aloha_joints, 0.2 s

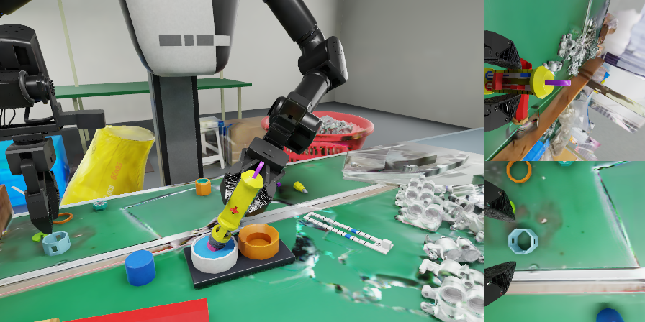R joints 29 -56 9 -130 42 39 73, 227 -351 62, 2 0 -100, 100 -5 2, 56. L joints -21 36 -68 -92 63 -13 4, 444 -49 131, 66 -72 -23, -58 -67 46, 33. Camera 835 -222 366, -85 39 -34, 42 91 -2
[-0.367, 0.632, -1.188, -1.613, 1.093, -0.220, 0.061, 0.35, 0.506, -0.976, 0.161, -2.264, 0.726, 0.678, 1.274, 0.60]

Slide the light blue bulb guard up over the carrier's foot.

[-0.364, 0.626, -1.189, -1.603, 1.090, -0.227, 0.057, 0.18, 0.484, -0.970, 0.163, -2.247, 0.712, 0.679, 1.294, 0.61]
